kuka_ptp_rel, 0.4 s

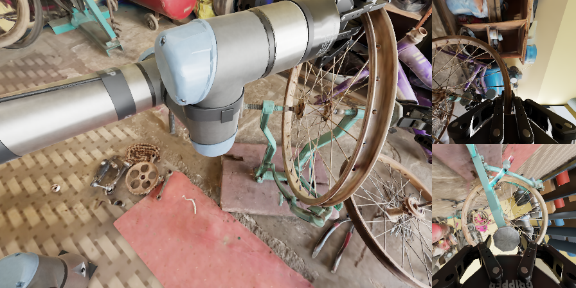R joints -85 -128 -52 -182 170 20, 588 -268 405, -26 96 1, -89 -25 38, 76. L joints -123 -104 -85 7 81 -89, 544 -103 616, 75 -66 -3, 1 -3 100, 17. Camera 152 4 751, 54 19 -82, 33 -94 -1

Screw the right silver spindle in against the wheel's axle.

R: PTP_REL {A1 0.01, A2 -0.28, A3 0.45, A4 -0.76, A5 -0.20, A6 -38.99}
R: GRIP(35.6)
L: GRIP(0.2)
